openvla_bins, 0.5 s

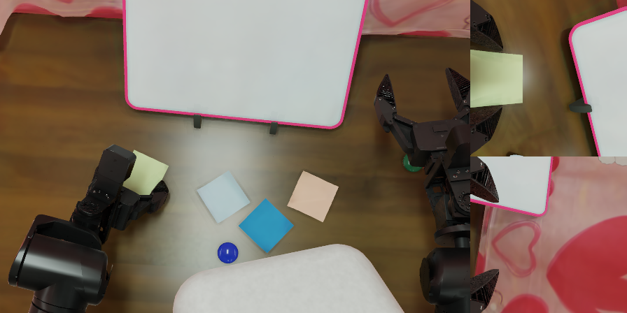R 289 -141 937, -9 -88 46, 100 -10 0, 92. L -179 33 1131, 24 -35 90, 90 42 -7, 77. Camera 1122, 0 -17 -99

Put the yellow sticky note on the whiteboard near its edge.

128 128 128 128 128 128 255 125 130 105 128 128 128 184
